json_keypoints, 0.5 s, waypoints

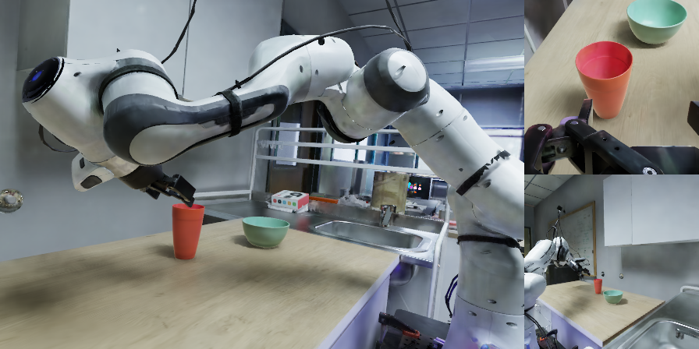R 588 283 164, 18 -83 -53, -98 -18 -5, 88. Camera 79 737 269, 54 -84 -5, -84 -54 9
{"arm": {"points": [566.9, 383.0, 227.1, 641.1, 293.1, 166.2, 535.0, 273.7, 161.1]}}

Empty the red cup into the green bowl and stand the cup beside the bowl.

{"arm": {"points": [581.2, 382.1, 216.2, 663.4, 298.5, 156.4, 560.1, 266.9, 156.2]}}
